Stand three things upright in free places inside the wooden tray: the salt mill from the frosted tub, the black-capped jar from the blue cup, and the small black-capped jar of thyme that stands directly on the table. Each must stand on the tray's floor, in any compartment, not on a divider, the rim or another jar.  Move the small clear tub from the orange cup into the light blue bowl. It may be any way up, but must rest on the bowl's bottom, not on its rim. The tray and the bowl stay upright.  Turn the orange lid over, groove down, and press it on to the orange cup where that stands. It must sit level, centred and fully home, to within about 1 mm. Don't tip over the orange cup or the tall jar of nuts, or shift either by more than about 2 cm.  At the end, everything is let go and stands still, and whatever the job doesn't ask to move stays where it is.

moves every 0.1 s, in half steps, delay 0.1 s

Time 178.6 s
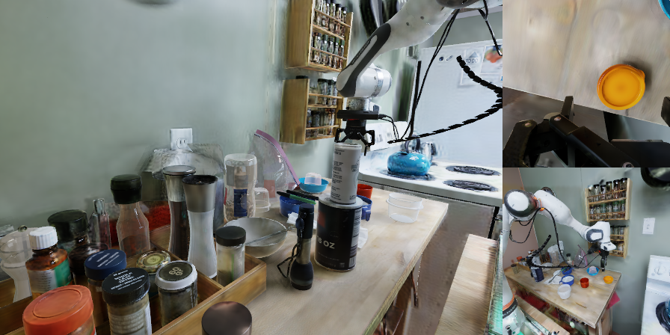C513 R602549513500600500413500549087e621433406

done
